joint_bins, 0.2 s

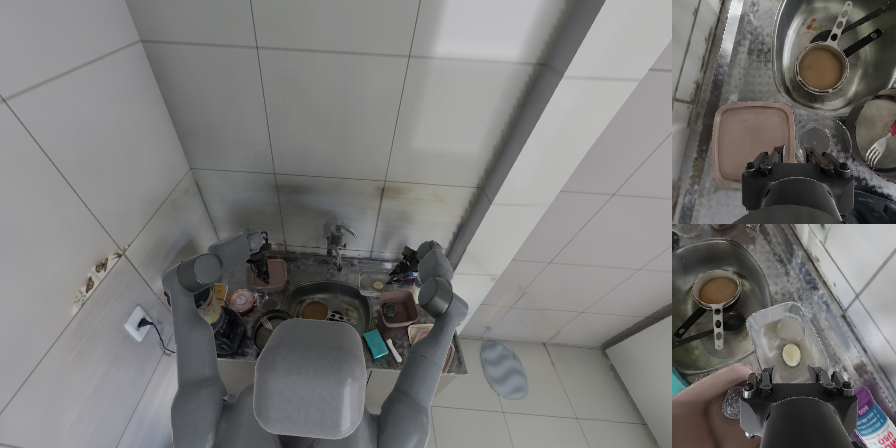R joints 42 63 -133 41 91 0 -62, 676 -302 241, 15 38 -91, 93 -36 0, 54. L joints -53 -69 129 -61 -72 14 54, 605 264 266, 3 -13 -99, -97 -23 0, 30. Camera -97 -69 1400, 69 3 -72, 7 -100 3

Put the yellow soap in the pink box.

125 130 129 122 128 128 125 152 128 128 128 128 128 128 128 85
